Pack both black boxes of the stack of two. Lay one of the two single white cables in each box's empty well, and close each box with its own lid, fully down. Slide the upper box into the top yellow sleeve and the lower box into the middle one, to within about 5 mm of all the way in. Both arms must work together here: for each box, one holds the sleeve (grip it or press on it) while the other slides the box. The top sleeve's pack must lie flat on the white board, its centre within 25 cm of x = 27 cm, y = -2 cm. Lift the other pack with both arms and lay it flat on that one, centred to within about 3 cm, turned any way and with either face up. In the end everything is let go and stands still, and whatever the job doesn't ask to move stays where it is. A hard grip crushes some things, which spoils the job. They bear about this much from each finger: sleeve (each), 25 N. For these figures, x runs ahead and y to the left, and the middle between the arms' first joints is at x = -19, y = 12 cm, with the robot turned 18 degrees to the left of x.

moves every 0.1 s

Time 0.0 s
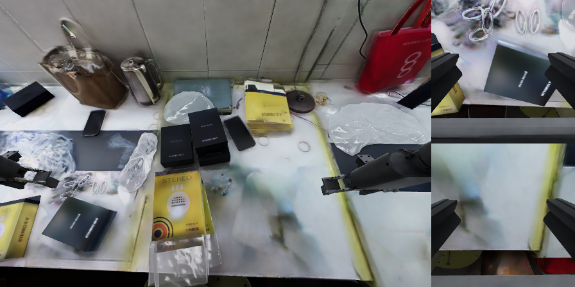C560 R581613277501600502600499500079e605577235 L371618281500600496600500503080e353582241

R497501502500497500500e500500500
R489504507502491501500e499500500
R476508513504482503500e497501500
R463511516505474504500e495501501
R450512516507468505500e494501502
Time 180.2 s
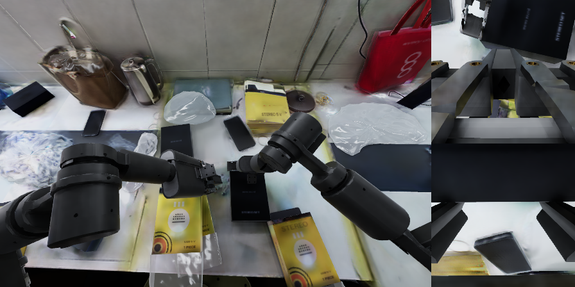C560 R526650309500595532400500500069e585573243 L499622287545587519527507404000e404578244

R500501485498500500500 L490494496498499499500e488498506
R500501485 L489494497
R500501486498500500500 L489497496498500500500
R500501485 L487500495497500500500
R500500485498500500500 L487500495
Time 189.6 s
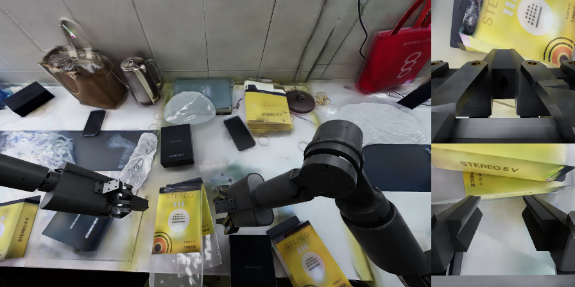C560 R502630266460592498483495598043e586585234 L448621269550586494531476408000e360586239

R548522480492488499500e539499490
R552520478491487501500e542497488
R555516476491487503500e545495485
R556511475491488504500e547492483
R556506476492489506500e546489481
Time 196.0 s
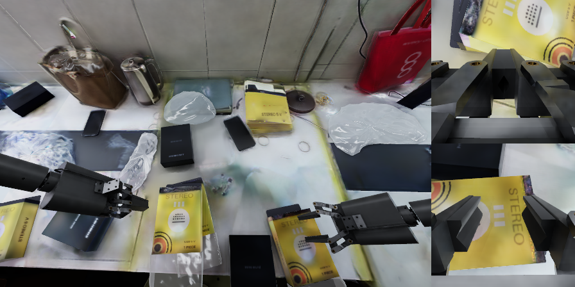C560 R560634256433574491487501599043e641567199 L448621269550586494531476408000e360586239

R494510498500492500510
R494508499500493500508
R495508499500493500510
R494511498500491500509
R494508498500493500508
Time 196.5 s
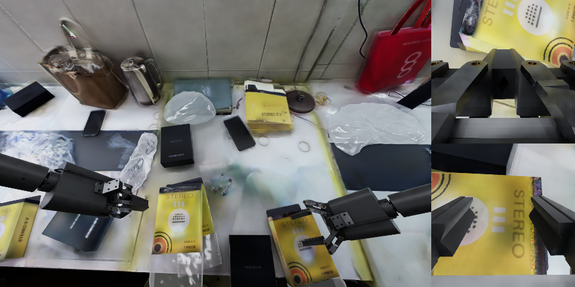C560 R557638255435574482473500596057e635572205 L448621269550586494531476408000e360586239

R497507500
R500509501
R501508500
R502505500
R503504501
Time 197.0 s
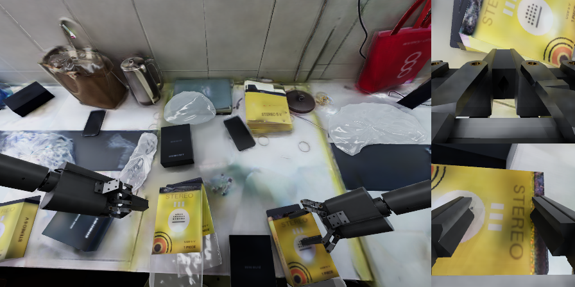C560 R558641256435574481472500596058e633574206 L448621269550586494531476408000e360586239

R503504501
R502503501500501500500
R502503501
R503502501500504500500
R503501502500506500500
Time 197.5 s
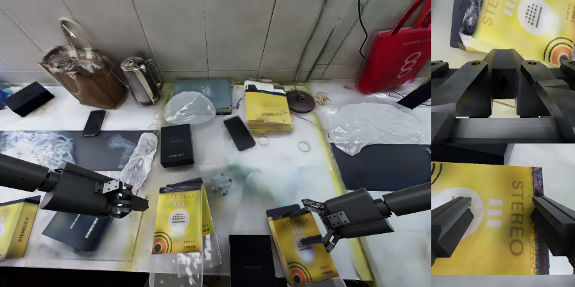C560 R558642257434573483475500597059e634574204 L448621269550586494531476408000e360586239

R505501503500507500500
R506501504500508500500
R507501504500510500500
R508501504500511499500
R509502504500510499500
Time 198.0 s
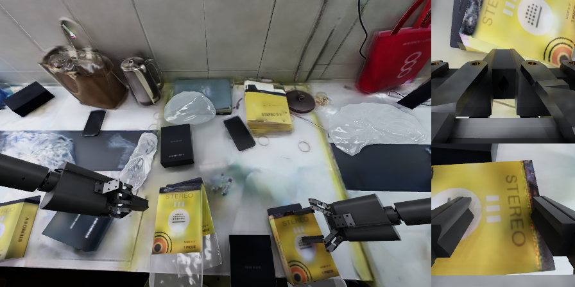C560 R561642259432573494492500600059e639571197 L448621269550586494531476408000e360586239

R508502504500510500500
R507502504500510500500
R507502504500509499500
R502497502500505499500
R497492500
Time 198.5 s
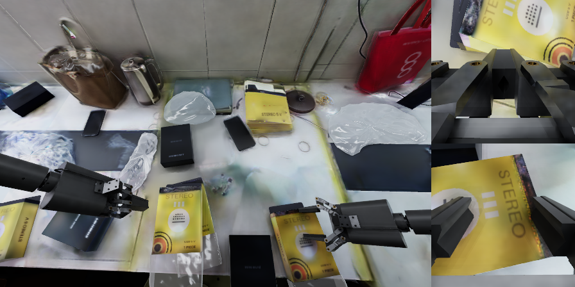C560 R563642260432574504506500600059e643566192 L448621269550586494531476408000e360586239

R497488500500500500486
R500487500500500500486
R501486500500500500489
R501486500
R502486500
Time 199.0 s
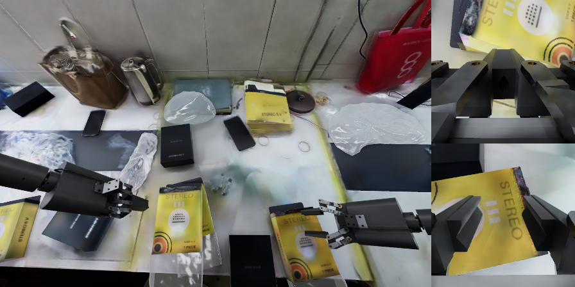C560 R563635260433574504506501600042e645563192 L448621269550586494531476408000e360586239

R502486500
R501492500
R500498500
hold
hold
R497501500e499502501
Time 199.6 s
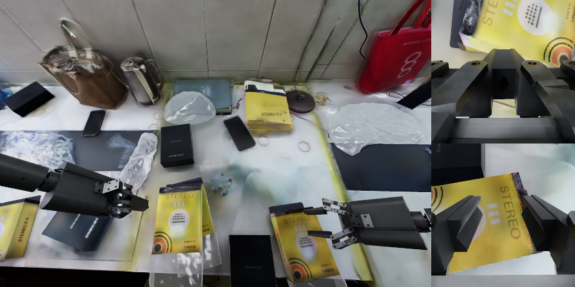C560 R564632260433574504506501600042e645562193 L448621269550586494531476408000e360586239

R487503500498500500500e494510505
R474506499496500501500e487520512
R460507500496498501500e479527519
R449507501496497500500e471531528
R439503503496496498500e463531537
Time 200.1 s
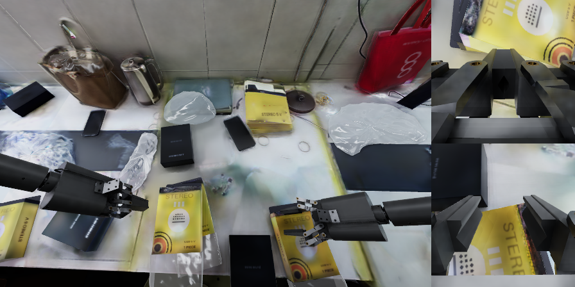C560 R545635261433574497505509600042e635572202 L448621269550586494531476408000e360586239

R433499504497495496500e455527545
R430494507500494494500e449521551
R430489509502493492500e443512553
R433484511505494490500e440503554
R438479513508495489500e440494550
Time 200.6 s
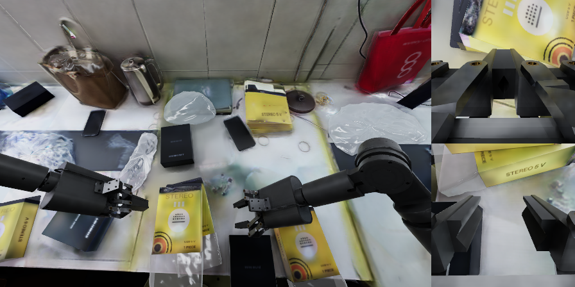C560 R510631265445583492497507600042e609579228 L448621269550586494531476408000e360586239

R445476513511496490500e443487544
R453475513512498491500e449483536
R463478511511499492500e457482528
R473482509509499494500e467484519
R484488505506499497500e481490511
